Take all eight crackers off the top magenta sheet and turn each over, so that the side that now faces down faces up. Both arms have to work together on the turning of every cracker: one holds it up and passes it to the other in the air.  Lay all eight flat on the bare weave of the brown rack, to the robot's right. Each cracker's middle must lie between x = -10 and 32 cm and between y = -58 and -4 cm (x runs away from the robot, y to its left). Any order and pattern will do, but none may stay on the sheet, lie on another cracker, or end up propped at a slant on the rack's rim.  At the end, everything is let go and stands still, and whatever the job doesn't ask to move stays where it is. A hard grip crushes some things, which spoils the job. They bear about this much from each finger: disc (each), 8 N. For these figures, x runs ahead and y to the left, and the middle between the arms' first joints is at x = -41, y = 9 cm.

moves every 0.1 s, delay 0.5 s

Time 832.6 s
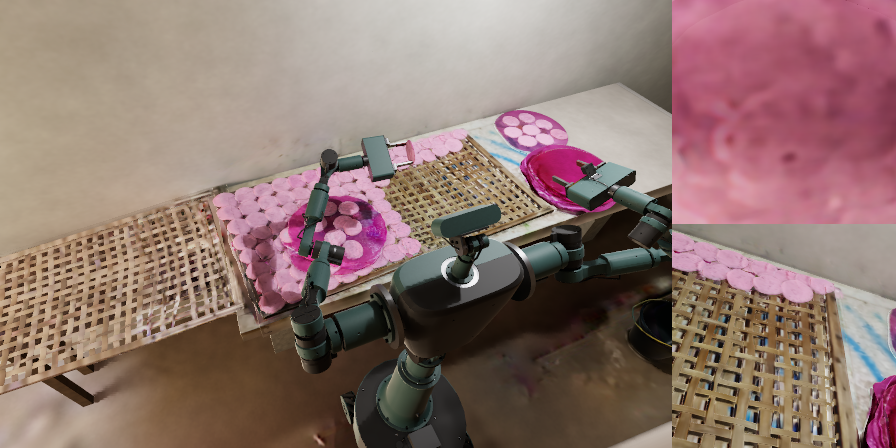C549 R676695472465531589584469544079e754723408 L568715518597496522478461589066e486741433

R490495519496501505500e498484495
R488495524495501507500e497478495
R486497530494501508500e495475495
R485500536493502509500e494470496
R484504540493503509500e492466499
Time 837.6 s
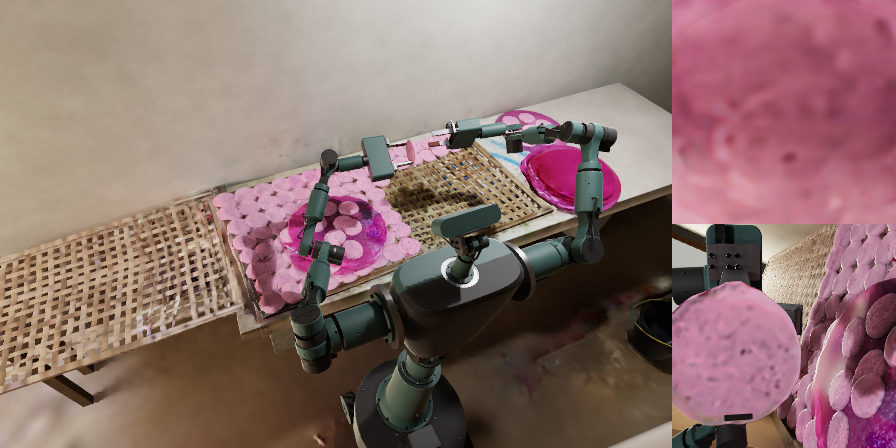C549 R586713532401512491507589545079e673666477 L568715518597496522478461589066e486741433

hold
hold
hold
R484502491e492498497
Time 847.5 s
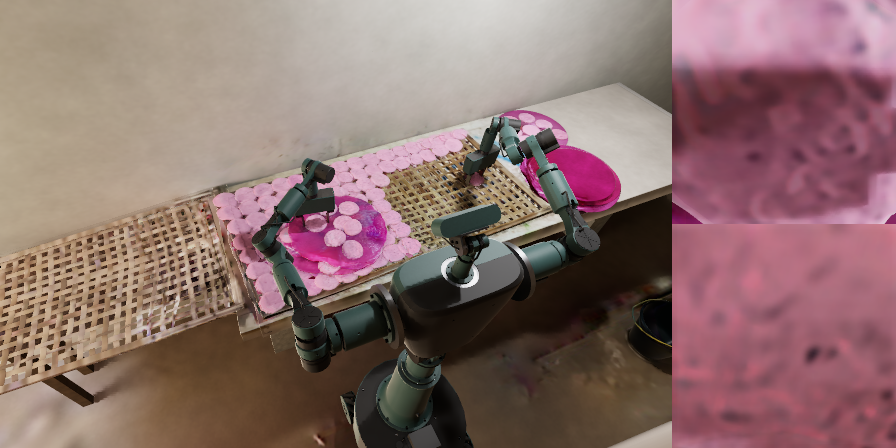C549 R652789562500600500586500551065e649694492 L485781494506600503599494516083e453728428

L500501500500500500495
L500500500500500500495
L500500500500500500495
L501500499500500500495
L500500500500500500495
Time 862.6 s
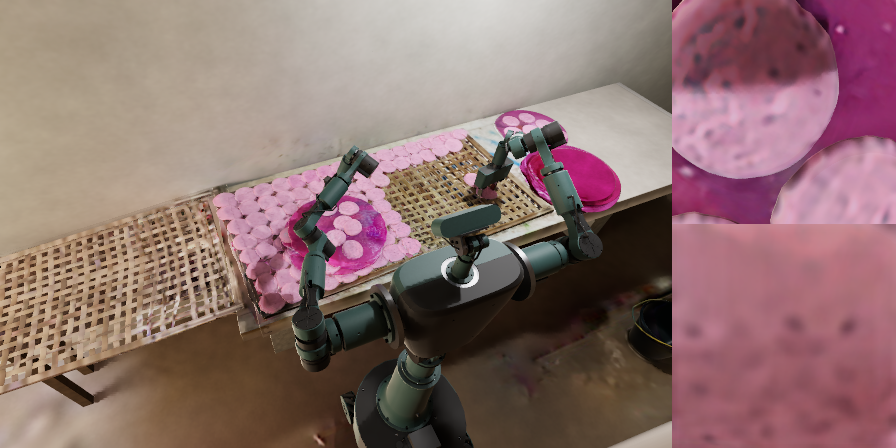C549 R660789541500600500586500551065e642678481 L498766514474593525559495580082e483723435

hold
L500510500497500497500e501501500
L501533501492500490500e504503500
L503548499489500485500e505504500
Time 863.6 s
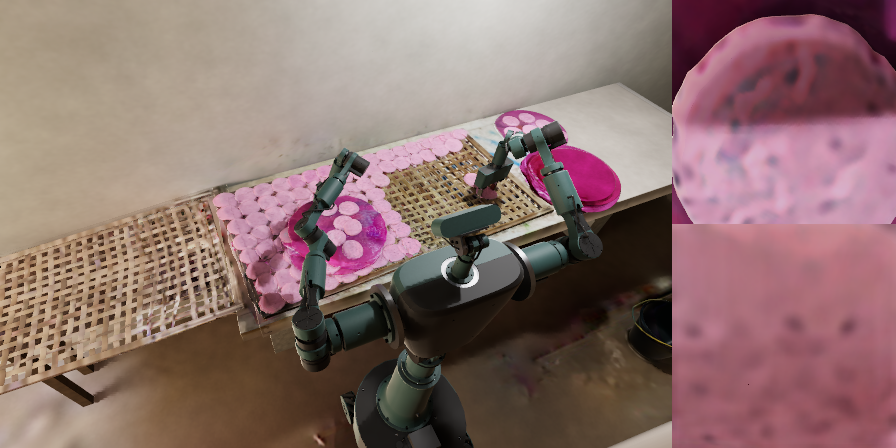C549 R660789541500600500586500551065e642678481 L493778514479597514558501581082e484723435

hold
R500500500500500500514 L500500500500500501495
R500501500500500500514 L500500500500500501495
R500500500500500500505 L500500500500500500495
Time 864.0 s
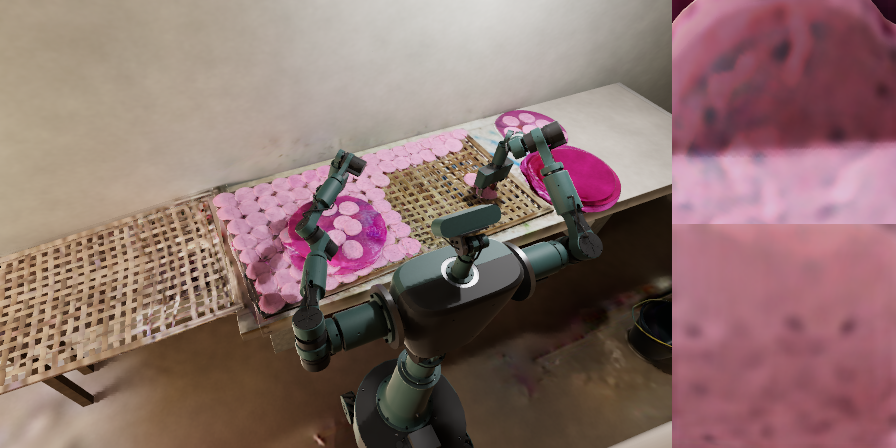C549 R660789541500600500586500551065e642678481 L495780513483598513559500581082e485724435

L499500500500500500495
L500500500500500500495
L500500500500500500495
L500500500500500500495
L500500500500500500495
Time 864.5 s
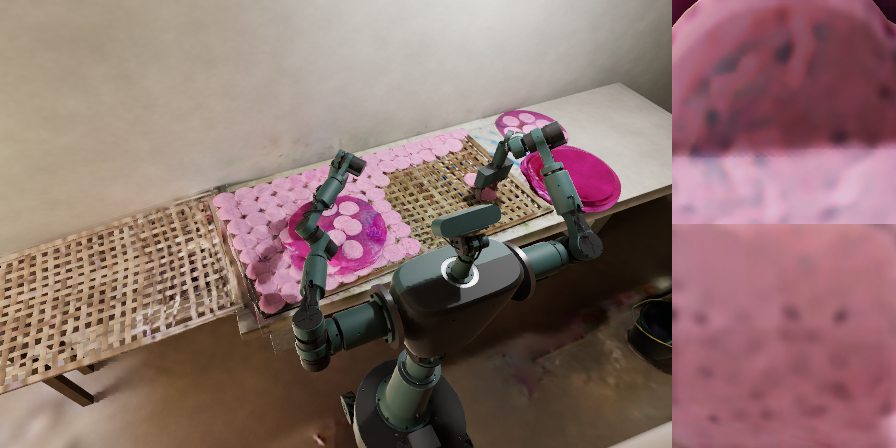C549 R660789541500600500586500551079e642678481 L495780513483598513559500581077e485724435

L500500500500500500495
L500500500500500500495
hold
hold
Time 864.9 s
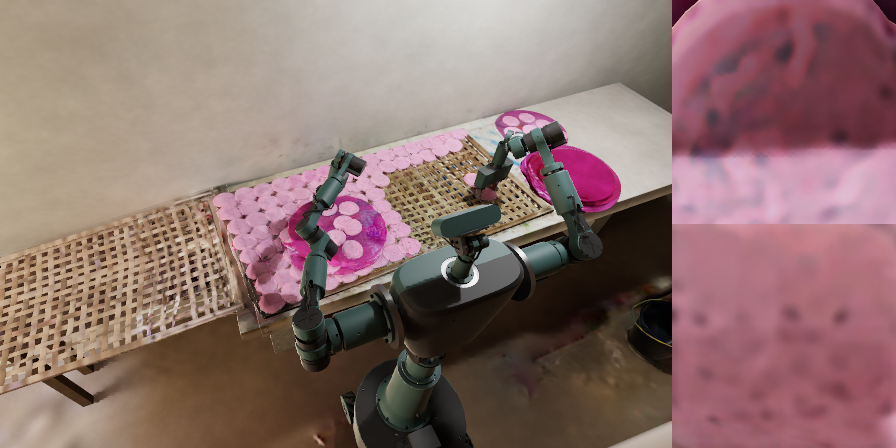C549 R660789541500600500586500551079e642678481 L495780513483598513559500581070e485724435

hold
hold
hold
hold
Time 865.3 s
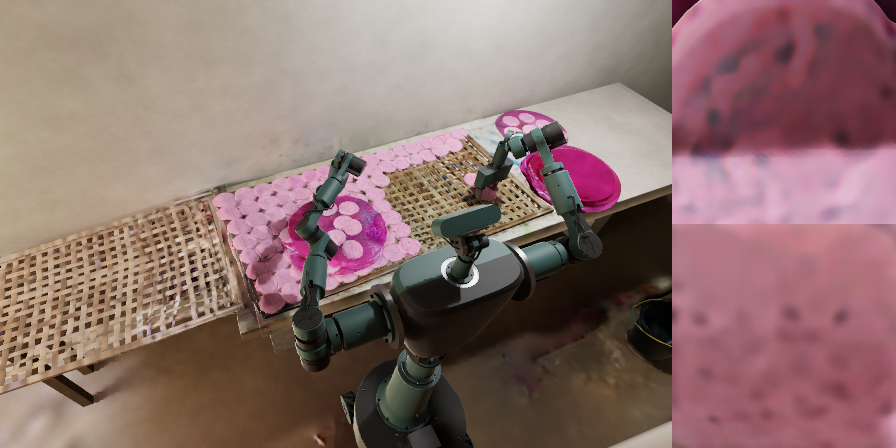C549 R660789541500600500586500551079e643678480 L495780513483598513559500581066e485724435

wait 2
R500495500 L499494500501500502500
R500489500 L500488501503500503500
R500487500 L500486501503500503500
R500487500 L499487500502500504500e505506500
R500487500 L499486500503500504500e507508500
R500487501 L500486500503500504500
R500487500 L500487500502500504500
R500487500 L500486501503500503500
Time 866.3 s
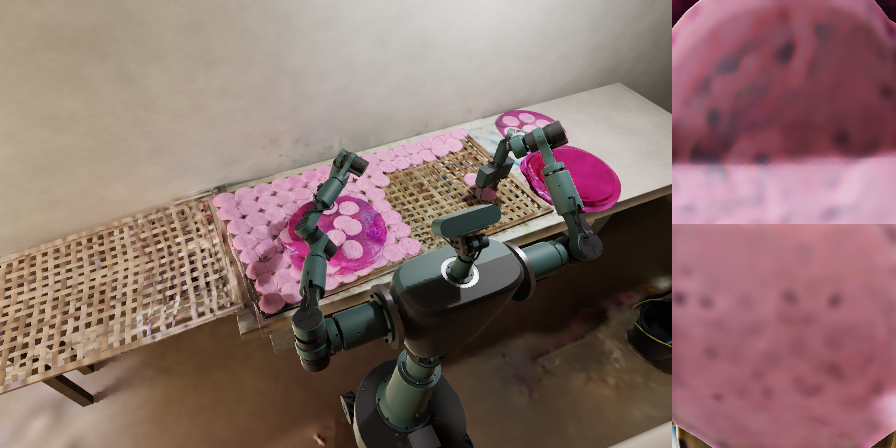C549 R660786541500600500586500551079e643677479 L495776513480597515559499581066e485724435

R500493500 L500492500
Le504504500
Le506503500
hold
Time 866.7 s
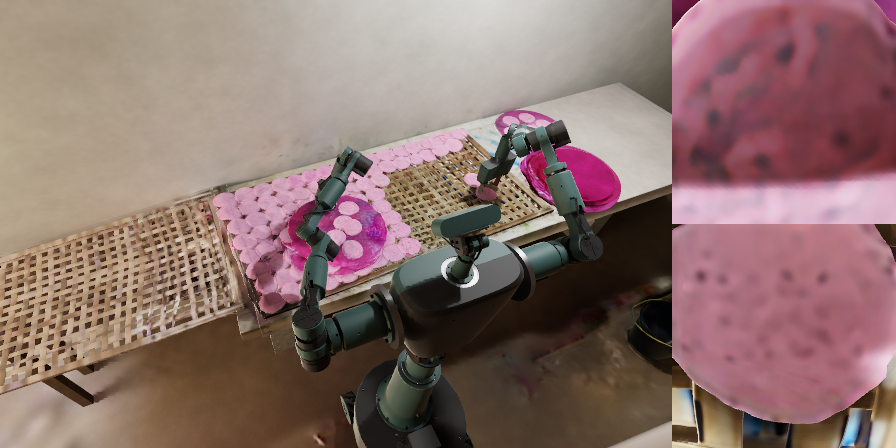C549 R660780541500600500586500551079e643675478 L494771513474595519559500581066e485726435

hold
hold
hold
hold
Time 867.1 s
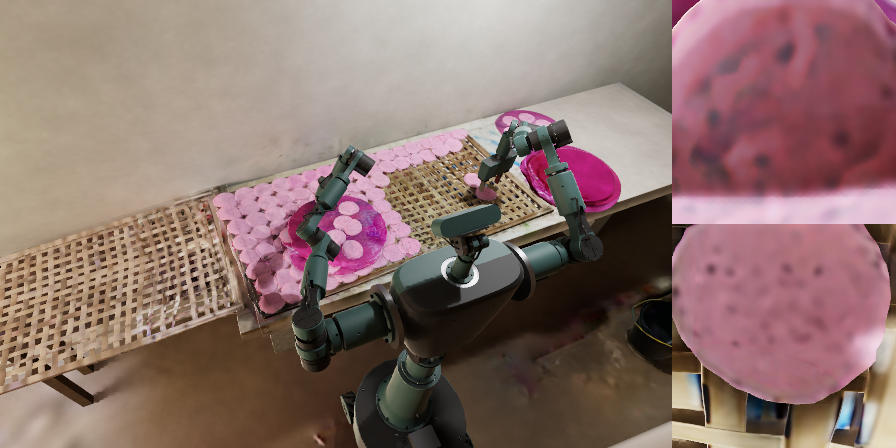C549 R660778541500600500586500551079e643674477 L494768514472594521558499581066e486726435

L506502501500500497500e502499500
L526506504501500488500e502501500
L552509508503500477500e501505500
L574505508504499466500e500510499
L589493506503497458500e500513499
L596474505501495452500e501513499
L594452503499494448500e502513498
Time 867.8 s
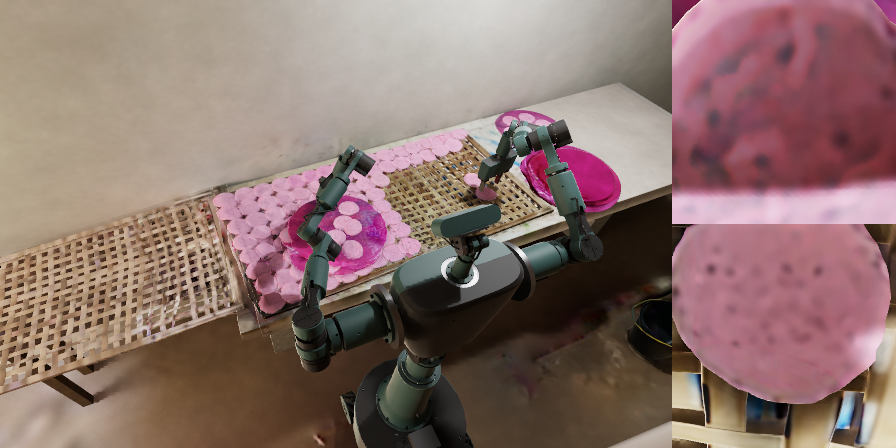C549 R660778541500600500586500551079e643674477 L497769514476595521559496581066e486727435

L581434501497493448500e501514498
L563422501495493450500e502513498
L543418501493494454500e503511498
L524426500493496462500e502509498
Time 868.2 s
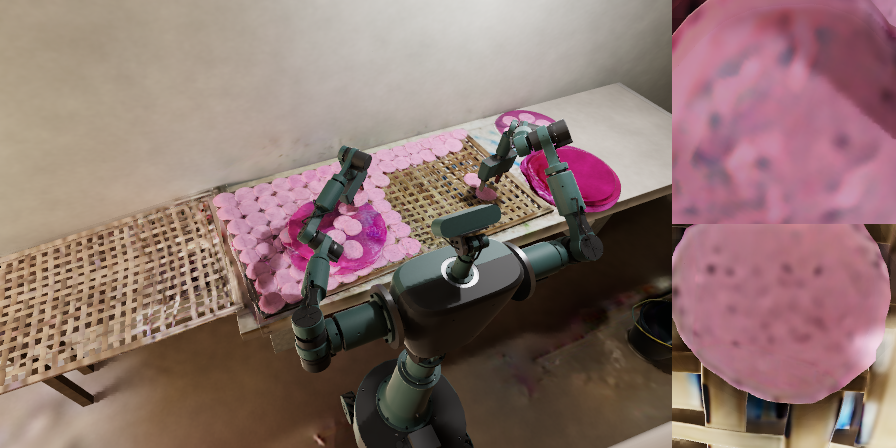C549 R660778541500600500586500551079e643674477 L536766517537589526540459582065e486731435

L510442501494497471500e501508498
L503466500496498483500e501505499
L500488500499499494500e500502499
hold
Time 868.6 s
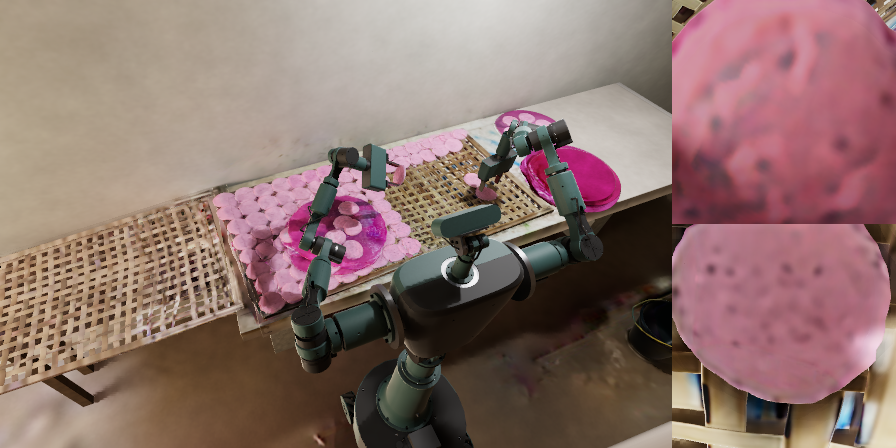C549 R660778541500600500586500551079e643674477 L565733518586542529494452588065e487737434

hold
hold
hold
R488501498499500505500e503499500
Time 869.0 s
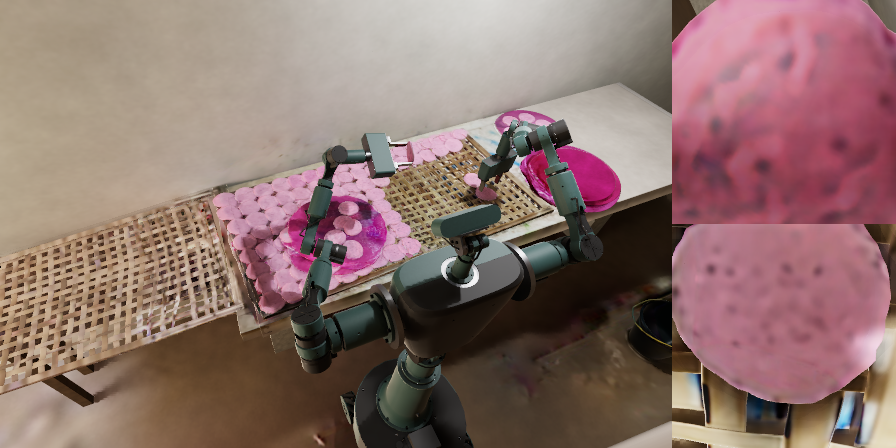C549 R660778541500600500586500551079e643674477 L567717518594518530479461590065e487739434

R453502490496500517500e509497502
R411496481492500532500e515495503
R383474477490501545500e522495505
R371441476489500553500e526493505
R380407479490499557500e529494505
R406385483491498556500e530494504
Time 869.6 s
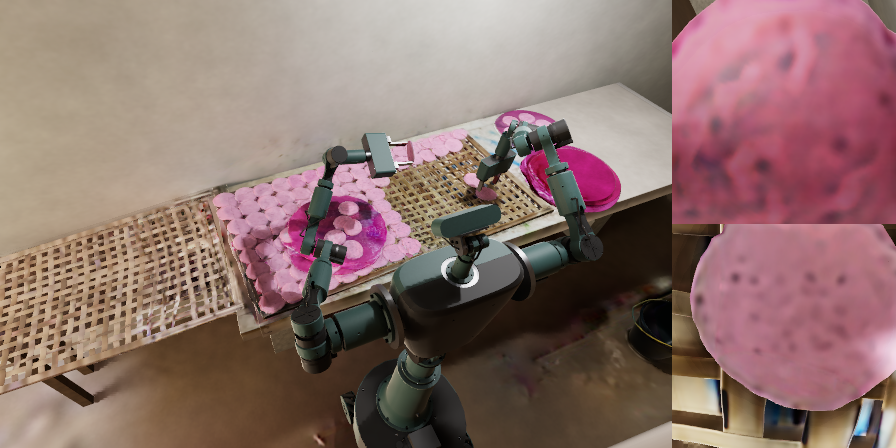C549 R651778539489599497585511551079e645673477 L568716518594517530479461590065e487740434

R438381489494498550500e527496504
R469399495496499539500e521497502
R488437498498500523500e513498501
R497477500500500508500e505499500
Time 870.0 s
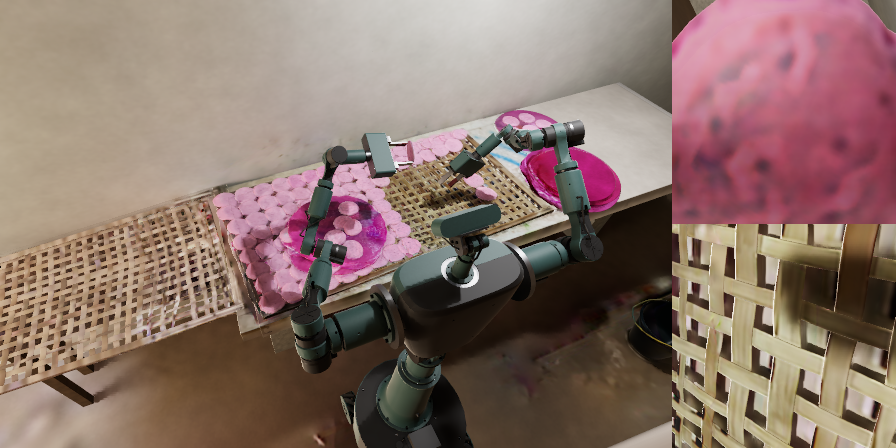C549 R604760530431571485559567545079e653671479 L568716518594517530479461590065e487740434

R500496501
hold
hold
hold
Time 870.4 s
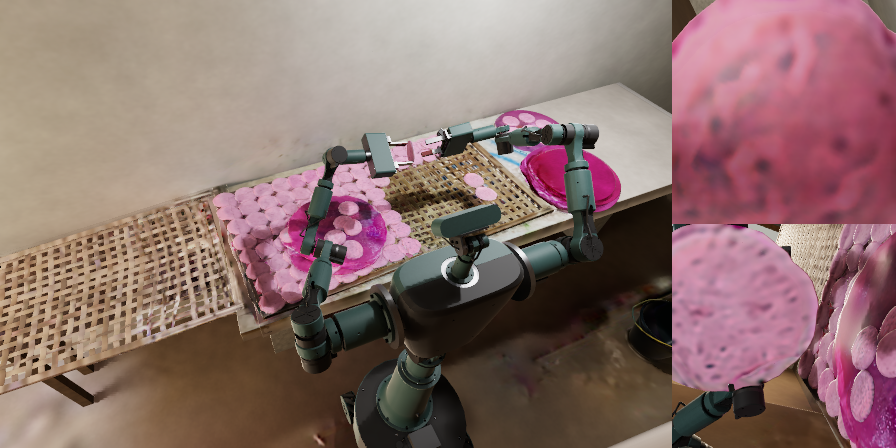C549 R580712526403508479499592539079e664669480 L568716518594517530479461590065e487740434

R484502491e492498497
R456508474e476493490
R453511470500499499500e473493489
R477506484e486497494
R495501497
hold
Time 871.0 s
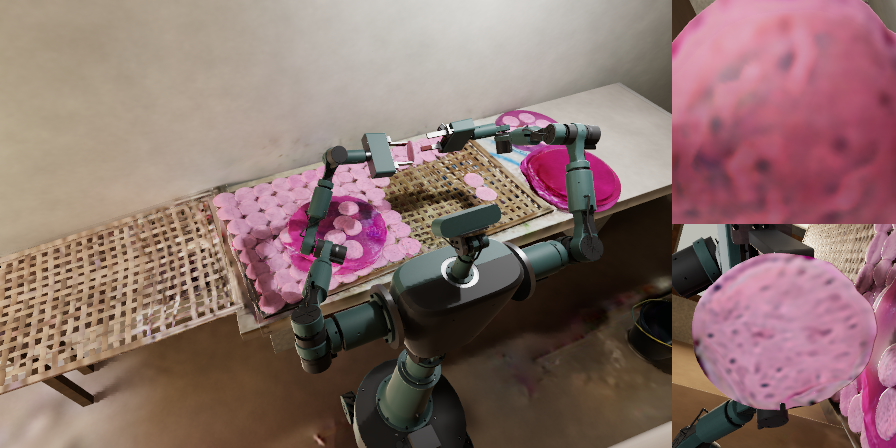C549 R578712525402507480498592539079e663668479 L568716518594517530479461590065e487740434

hold
hold
R500501500500500500495
R500501500500500500495
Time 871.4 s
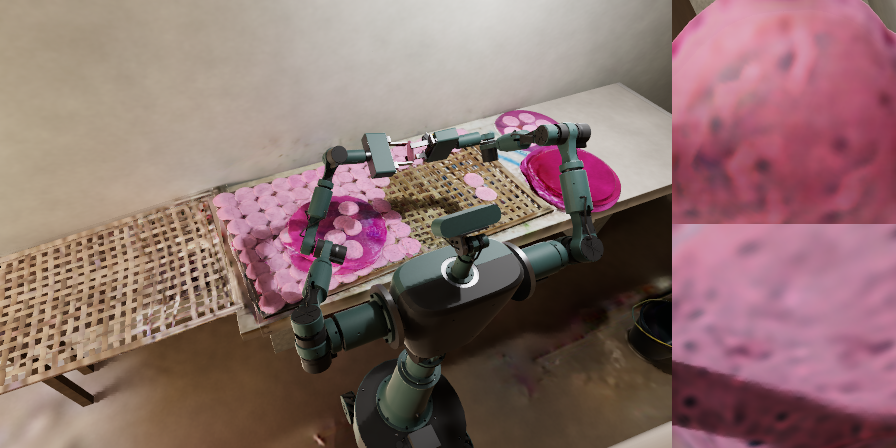C549 R566715517403507478498592538079e657667477 L568716518594517530479461590065e487740434

R500500500500500500495
R500500500500500500495
R500500500500500500495
R500500500500500500495
R500500500500500500495
R500500500500500500495
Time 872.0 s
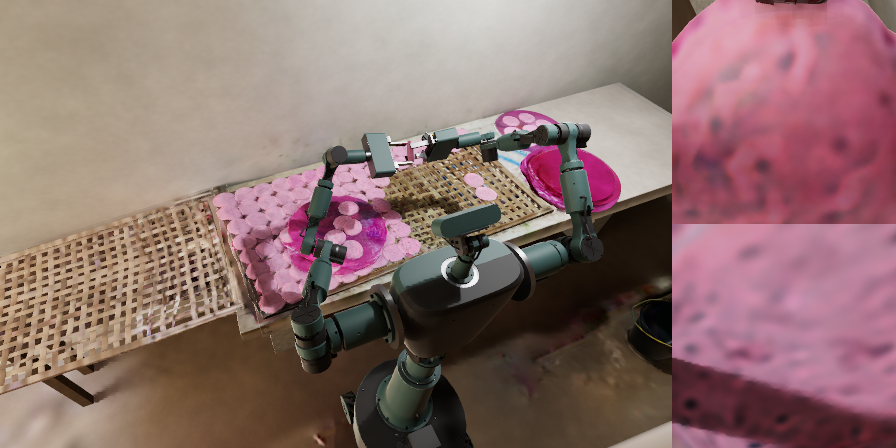C549 R566715517403507478498592538073e657667477 L568716518594517530479461590065e487740434

hold
hold
hold
hold
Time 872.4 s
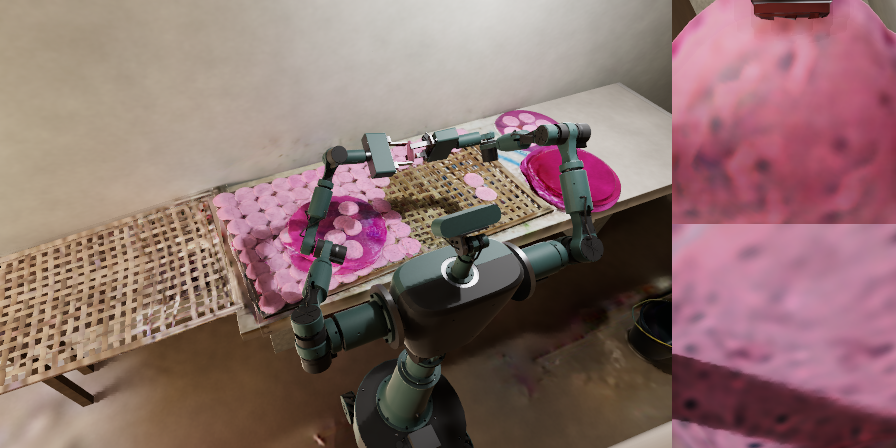C549 R566715517403507478498592538067e657667477 L568716518594517530479461590065e487740434

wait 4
L500500500500500500518
L500501500500500500518
L500500500500500500506
hold
hold
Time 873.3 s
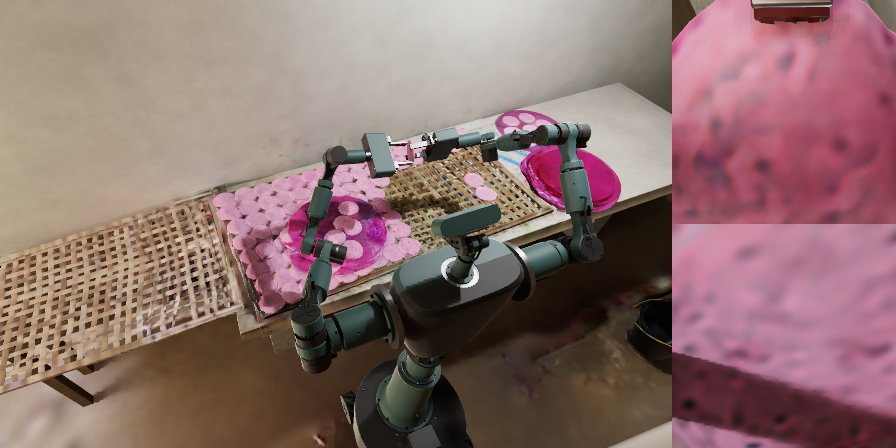C549 R566715517403507478498592539065e657667477 L568716518594517530479461590065e487740434

hold
hold
hold
hold
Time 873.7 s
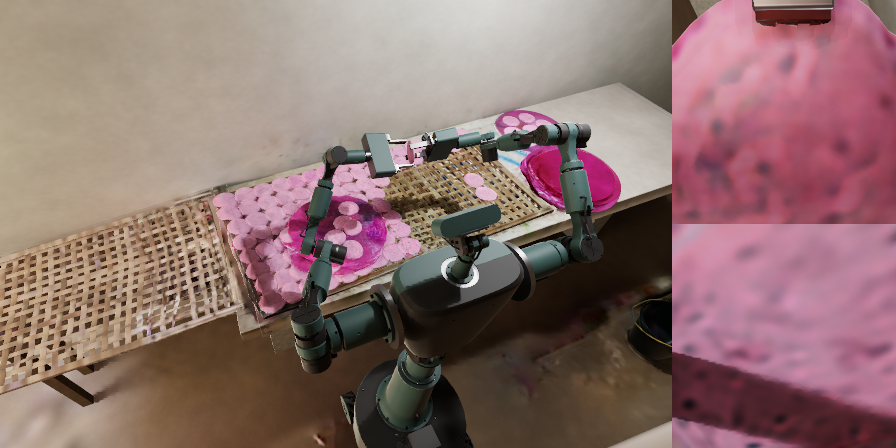C549 R566715517403507478498592539065e657667477 L568716518594517530479461590083e487740434

hold
R514499504e508499501
R540497510e522498502
R544496510e525498502
R522497505e513499501
R504499501
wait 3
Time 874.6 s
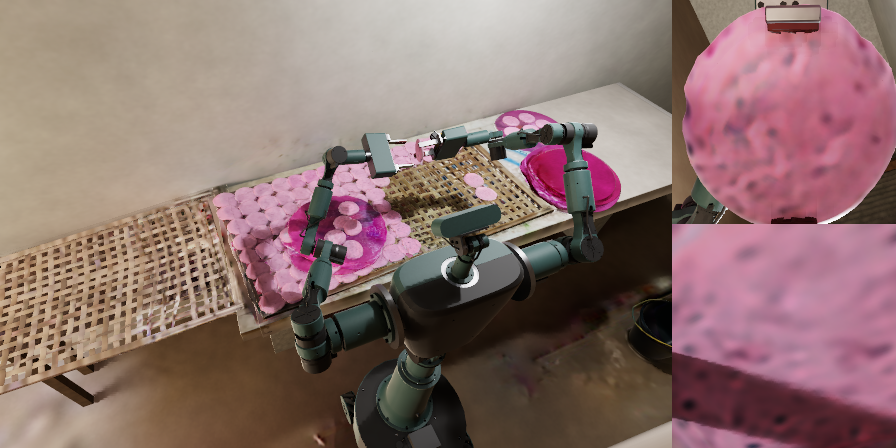C549 R579714520403508479499592539065e661666477 L568716518594517530479461590083e487740434

R501510499500500497500e498500499
R506538498501501487500e492499498
R517570497503502475500e486498495
R536594497504502465500e480498493
R560604497506502457500e476498491
R586600499508501453500e474498488
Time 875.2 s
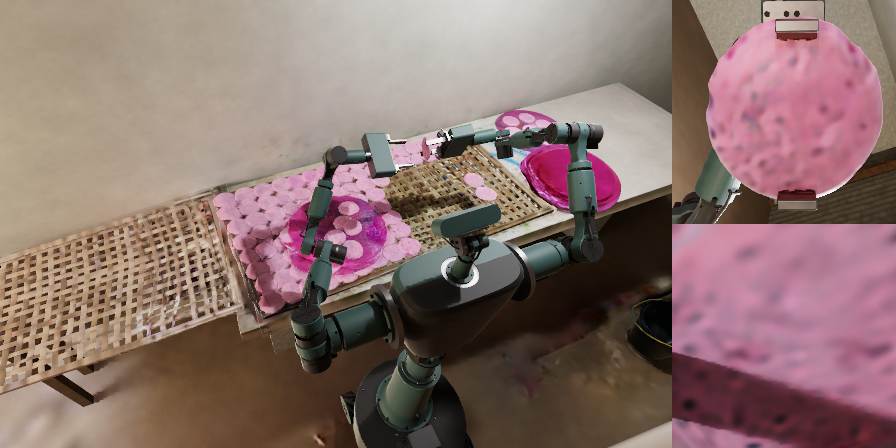C549 R580715520403509479500592539065e663666477 L568716518594517530479461590083e487740434

R608582501509500453500e474499488
R621560503510500454500e474499487
R619533503509500459500e478500487
R607512502507500465500e482500489
